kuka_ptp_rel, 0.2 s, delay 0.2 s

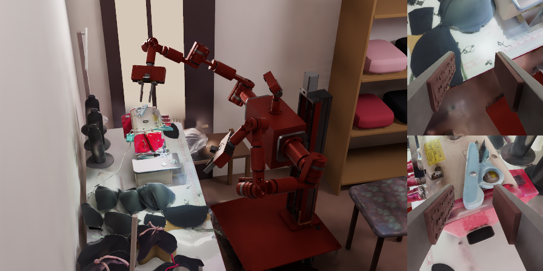R joints 31 73 2 -11 127 97 -53, 627 -278 285, 34 64 -69, 88 -47 0, 37. L joints -16 80 -56 -92 -79 125 -42, 488 242 201, 47 -32 -82, -56 -83 1, 39. Torso joints 390. Base. Head -11 31. Camera 1097 1868 1521, -28 -78 -55, -94 34 0

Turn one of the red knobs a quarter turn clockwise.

R: PTP_REL {A1 2.71, A2 -10.05, A3 -2.40, A4 -19.26, A5 0.09, A6 -7.76, A7 8.10}
R: GRIP(37.5)
